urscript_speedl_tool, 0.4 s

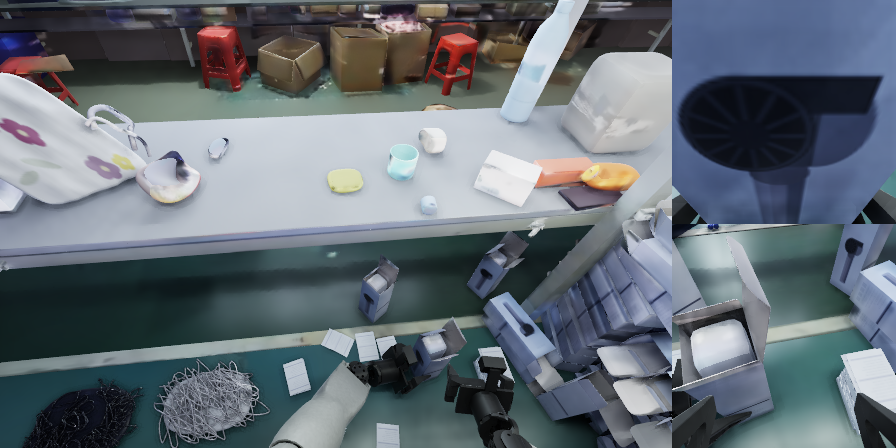R 317 777 241, 7 53 84, 100 0 -9, 86. L 252 944 309, 92 31 26, 27 0 -96, 67. Base. Camera 990, 1 75 66, 100 -2 0

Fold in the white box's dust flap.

speedl(in_tool([0.009, -0.030, 0.039, 0.01, -0.02, -0.01]), a=5) # right
rq_move(7) # right
speedl(in_tool([0.000, -0.002, 0.000, 0.00, 0.00, -0.01]), a=5) # left
rq_move(72) # left
set_base([0.000, 0.000, 0.000])
